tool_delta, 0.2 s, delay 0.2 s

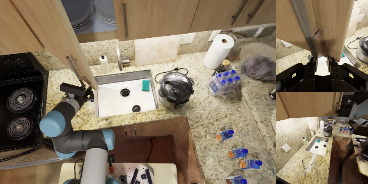R -244 734 389, 13 60 79, 97 10 -23, 22. Camera 1501, 0 89 45, 100 0 0

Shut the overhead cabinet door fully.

R521518525502502497501
